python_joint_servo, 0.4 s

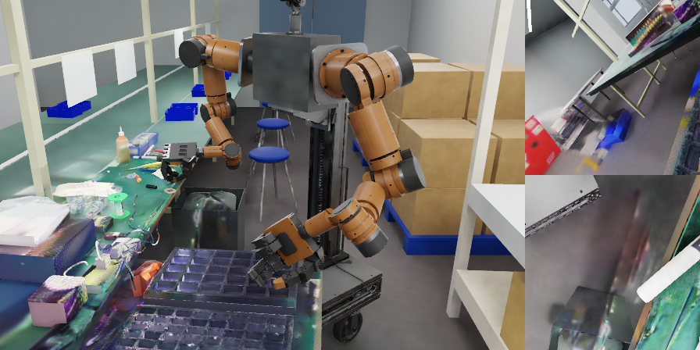R joints 87 -99 26 50 -72 -116 -61, 367 -449 8, 5 -11 -99, -36 93 -12, 8, tips -98 -84 138, -86 -100 141, -51 -99 132, -38 -91 42, -19 -109 34. L joints -73 -77 -144 83 -75 -104 7, 578 510 40, 87 31 -37, 30 -95 -9, 48, tips -95 74 149, -101 123 152, -77 141 150, -37 91 42, -18 109 35. Torso joints 625. Base. Camera 1278 1384 766, -58 -74 -34, -79 62 0
right.servo_j([1.510, -1.726, 0.455, 0.876, -1.251, -2.025, -1.064])
right.gripper.move(0.008)
right.move_thumb(-0.098, -0.084, 0.138)
right.move_index(-0.086, -0.100, 0.141)
right.move_middle(-0.051, -0.099, 0.132)
right.move_ring(-0.038, -0.091, 0.042)
right.move_little(-0.019, -0.109, 0.034)
left.servo_j([-1.278, -1.344, -2.515, 1.449, -1.304, -1.810, 0.123])
left.gripper.move(0.048)
left.move_thumb(-0.095, 0.074, 0.149)
left.move_index(-0.101, 0.123, 0.152)
left.move_middle(-0.077, 0.141, 0.150)
left.move_ring(-0.037, 0.091, 0.042)
left.move_little(-0.018, 0.109, 0.035)
torso.move(0.625)
base.move(0.000, 0.000, 0.000)

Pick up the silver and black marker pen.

right.servo_j([1.500, -1.705, 0.452, 0.957, -1.276, -2.045, -1.127])
right.gripper.move(0.007)
right.move_middle(-0.051, -0.098, 0.132)
left.gripper.move(0.038)
left.move_thumb(-0.095, 0.076, 0.147)
left.move_index(-0.096, 0.115, 0.150)
left.move_middle(-0.071, 0.132, 0.148)
left.move_little(-0.019, 0.109, 0.034)
